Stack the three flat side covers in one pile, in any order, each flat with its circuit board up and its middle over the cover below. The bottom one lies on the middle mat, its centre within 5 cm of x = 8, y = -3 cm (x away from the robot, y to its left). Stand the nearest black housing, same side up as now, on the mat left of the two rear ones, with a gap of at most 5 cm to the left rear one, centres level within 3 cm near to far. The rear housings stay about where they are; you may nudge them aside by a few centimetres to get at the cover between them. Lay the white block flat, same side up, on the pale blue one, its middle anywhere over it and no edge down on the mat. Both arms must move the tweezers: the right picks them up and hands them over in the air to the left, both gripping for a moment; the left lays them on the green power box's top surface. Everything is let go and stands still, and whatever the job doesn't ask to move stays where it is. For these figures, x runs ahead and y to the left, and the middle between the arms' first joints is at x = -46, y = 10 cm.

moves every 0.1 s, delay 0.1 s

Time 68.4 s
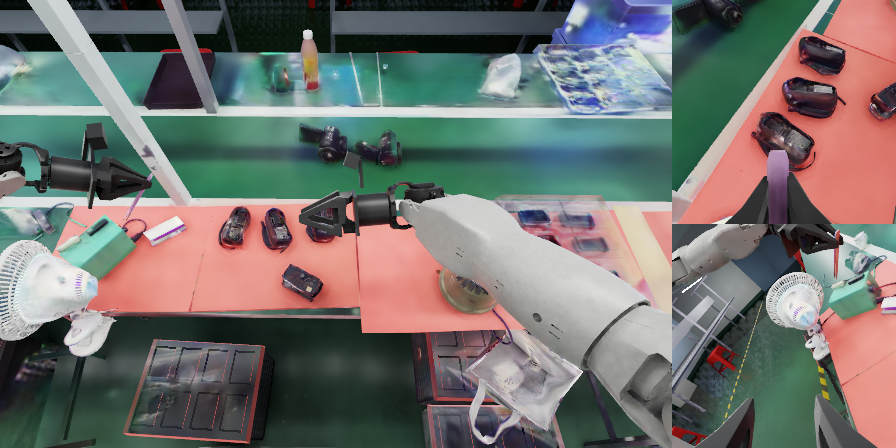C557 R483621335400507494501571570033e581577247 L400630362569564534545498411010e309573252

L463514507493491513491e497498497
L465516505490490512491e500501499
L466518505491490512491
L469524501490491512491
L471525501490491512491
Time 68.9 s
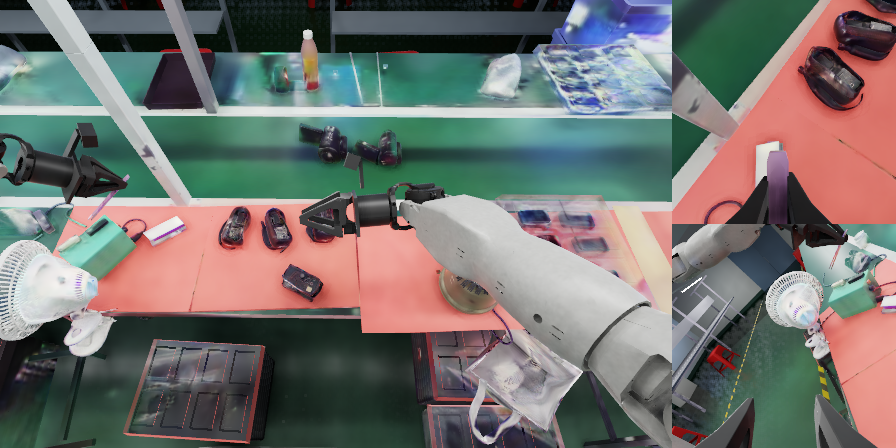C557 R483622335400507494501571570033e581577247 L385639364550580532559496419010e308572253

L473525502490490512491
L475521502491491511491
L476522501491491511491
L476525499491491512491
L481528495491491512491
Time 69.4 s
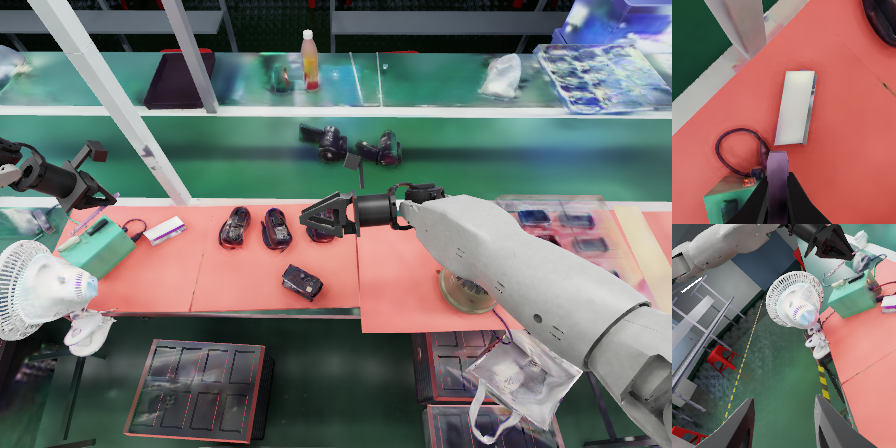C557 R483622335400507494501571570033e581577247 L371652364527593524572497431010e311573256

L487529492490491512491
L493526492494494507491e505488515
L494520495496497504491e503489511
L494505506
L496500510
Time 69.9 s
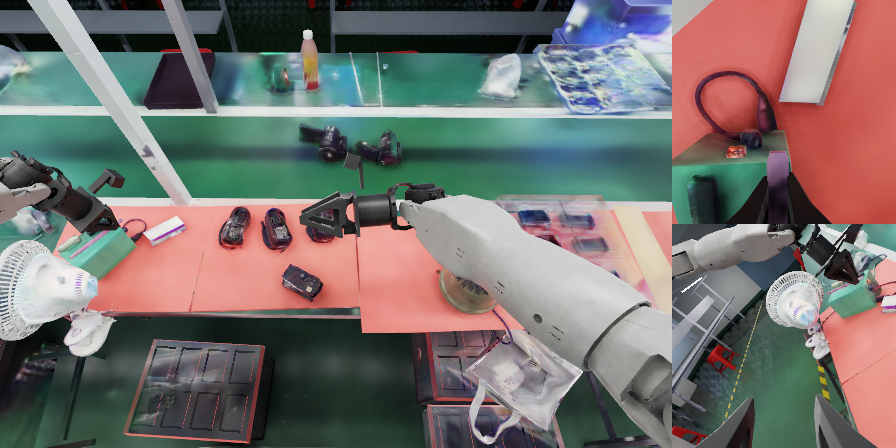C557 R483622335400507494501571570033e581577247 L367665359515598516578498438010e314572260

L499505504
L500509501e501495505
L500506500500500500514e500492505
L499499501500500500508
L499494505502500500510
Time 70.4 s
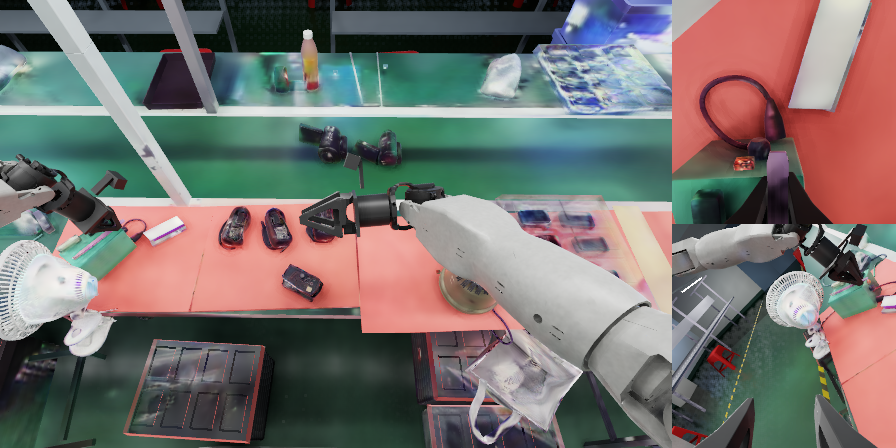C557 R483622335400507494501571570033e581577247 L367668360515598517578499438018e315571262

L499495503
L498493500500500500507
L498489500500500500506
L498479502502500499500
L496474502504499498500
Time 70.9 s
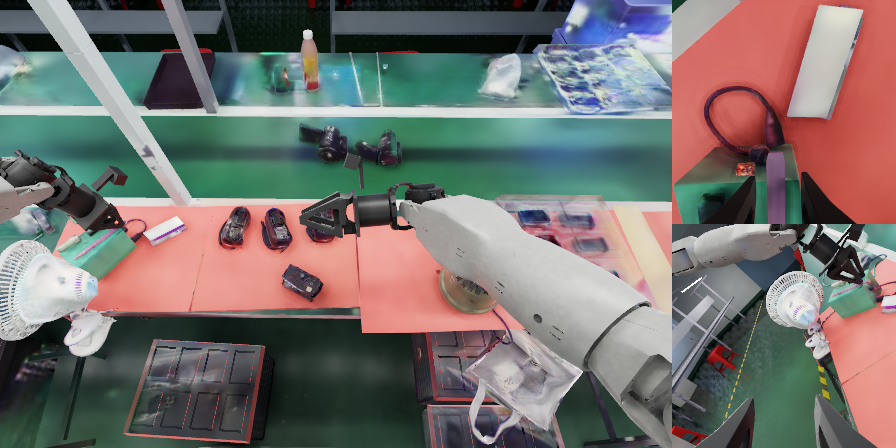C557 R483622335400507494501571570033e581577247 L369664361516597518577499437026e314569261

L494476501504499498500
L493482500503499498500e489486493
L494486500503500498500e491487495
L496485501503500498500
L496486503
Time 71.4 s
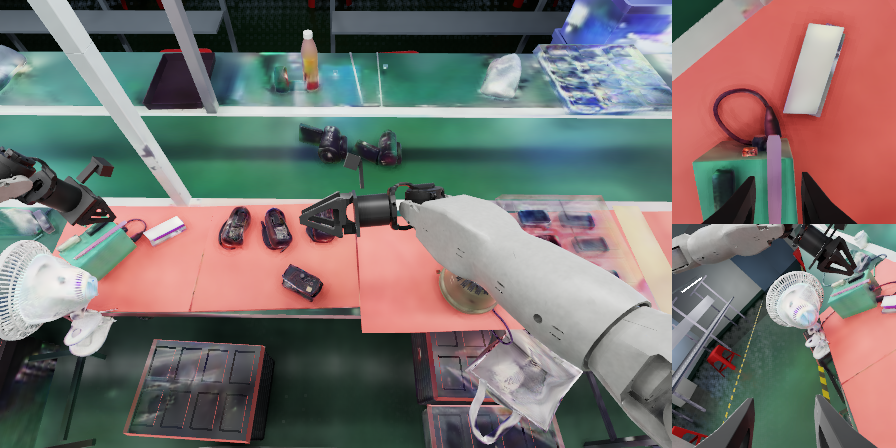C557 R483622335400507494501571570033e581577247 L368656360520595523578499437026e310565259

L496489502502500499500
L496490501
L496490500502499499500
L496490501
L496494501
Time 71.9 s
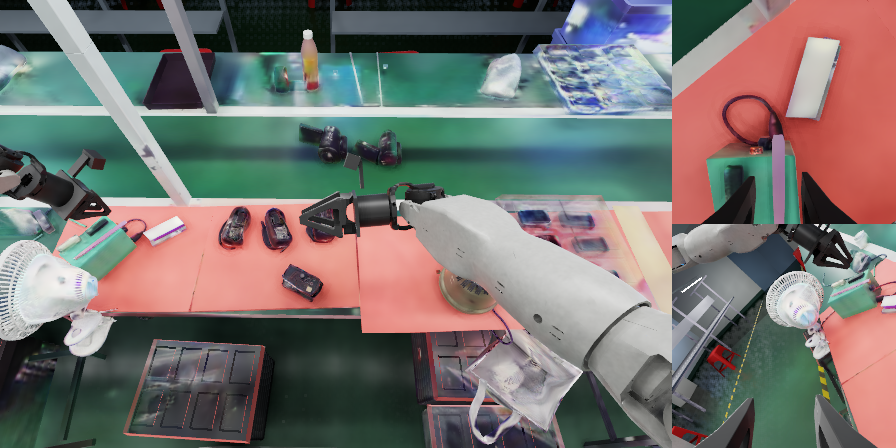C557 R483622335400507494501571570033e581577247 L368651361522594526578499437026e308564257

L496498500
L497499500
L497499500
L497499500
L497499499
L497499500
L497499500
hold
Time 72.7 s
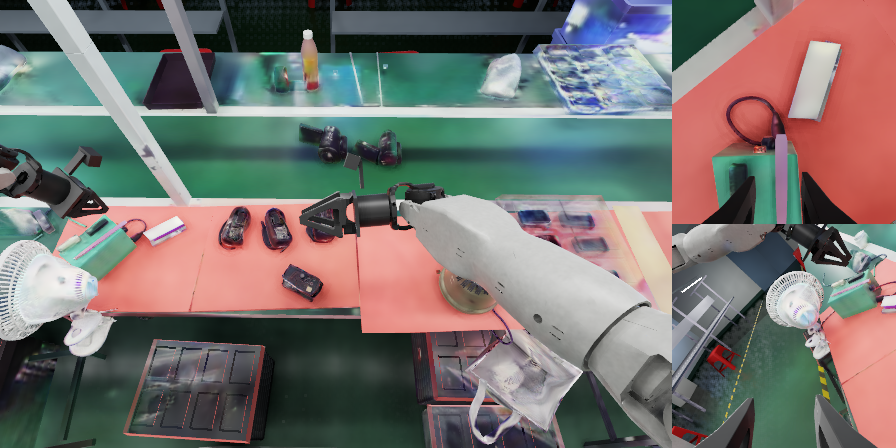C557 R483622335400507494501571570033e581577247 L368651361522594526578499438026e307563257

hold
hold
hold
hold
hold
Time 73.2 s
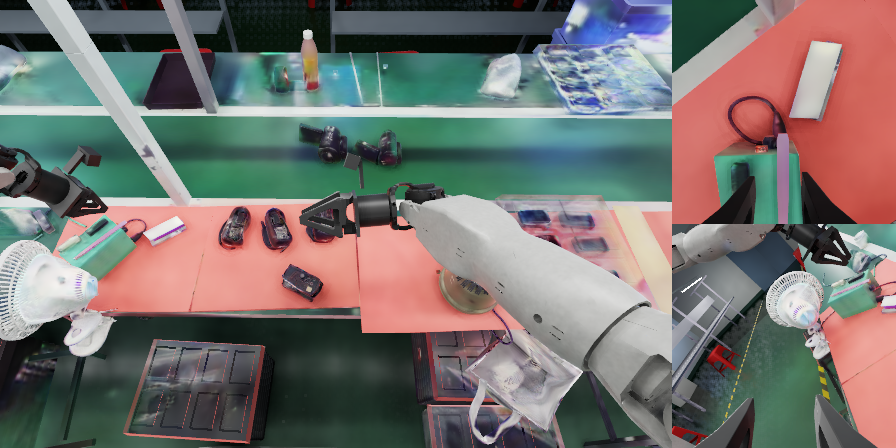C557 R483622335400507494501571570033e581577247 L367651361522594526578499438026e307563257

hold
hold
hold
hold
hold
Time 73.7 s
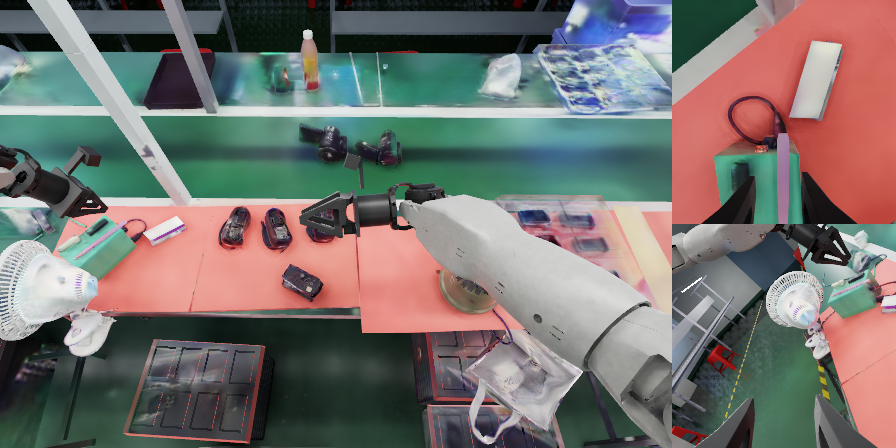C557 R483622335400507494501571570033e581577247 L367651361522594526578499438026e307563257

hold
hold
hold
hold
hold
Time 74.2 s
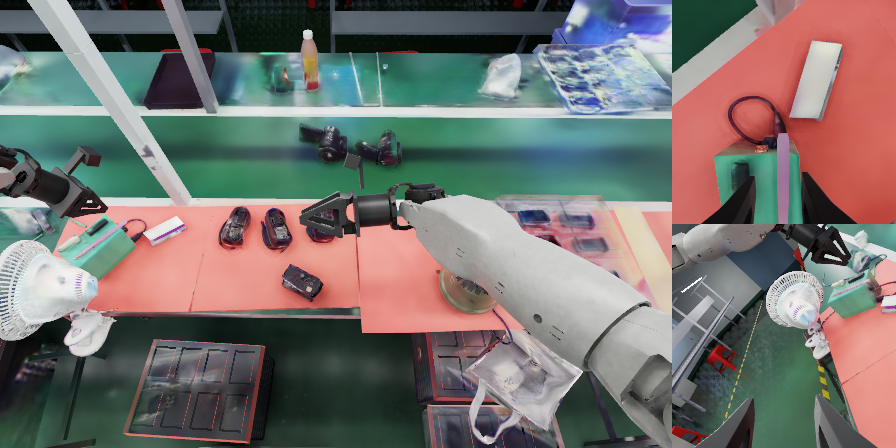C557 R483622335400507494501571570033e581577247 L367651361522594526578499438026e307563257

done
